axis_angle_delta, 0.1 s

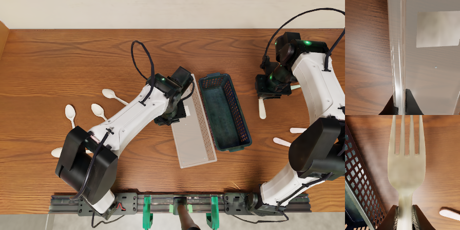R 359 -287 131, -3 2 -100, -6 -100 -2, 14. L 284 33 93, 0 -8 -100, 20 -98 8, 5. Camera 64 32 786, 33 0 -95, 0 -100 0

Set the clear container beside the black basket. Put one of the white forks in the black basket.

right position: -1.6 3.4 0.1; rotation: 0.09 -0.06 0.99 6.8; gripper: 0.0
left position: -0.1 0.1 -1.6; rotation: 0.23 0.91 0.35 0.3; gripper: 0.0
